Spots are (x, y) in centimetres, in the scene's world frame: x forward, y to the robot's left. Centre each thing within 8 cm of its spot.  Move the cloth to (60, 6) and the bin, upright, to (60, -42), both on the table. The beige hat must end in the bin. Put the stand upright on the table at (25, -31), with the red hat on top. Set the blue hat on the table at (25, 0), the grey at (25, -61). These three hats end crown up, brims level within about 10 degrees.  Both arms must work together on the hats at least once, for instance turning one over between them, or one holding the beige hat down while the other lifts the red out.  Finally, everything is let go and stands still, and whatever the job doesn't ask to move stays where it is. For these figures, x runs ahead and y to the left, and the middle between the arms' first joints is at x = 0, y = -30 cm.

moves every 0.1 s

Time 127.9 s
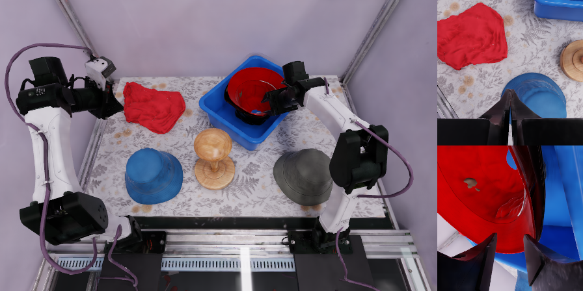C560 R542679397482585550527553420034 L425639368548558566582499442000

R500510506
R500510506
R501510505
R501510505
R501510506
R501510505
R501509506
R501509505
R501509506
R501509505
R501509506
R501508504
R502506503
R503501500
R504497497
R505493493
R506490490
R508494486
R510498482
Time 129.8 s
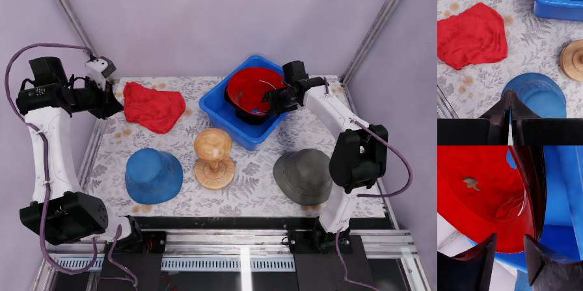C560 R542679397481584550527553420035 L425639368548558566582499442000

R510501483
R509504485
R506501492
R504499495
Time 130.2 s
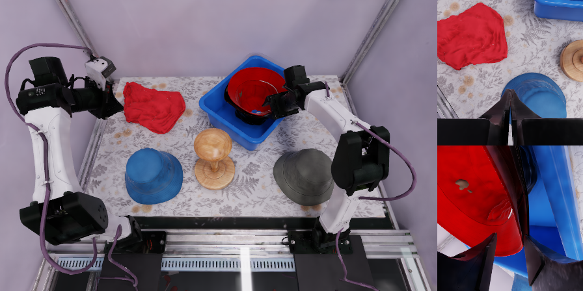C560 R543681395482585549527552419035 L425639368548558566582499442000

R503497495
R504498495
R504499493
R504499492
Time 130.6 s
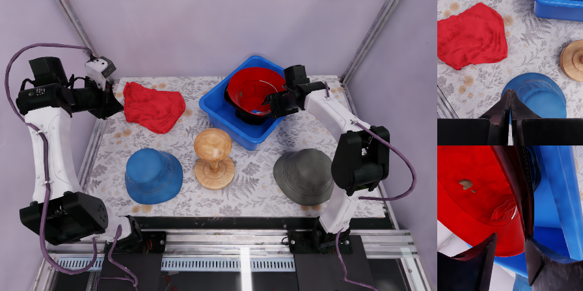C560 R543681396482584551526554420035 L425639368548558566582499442000

R504500492
R504500491
R504499492
R503495495
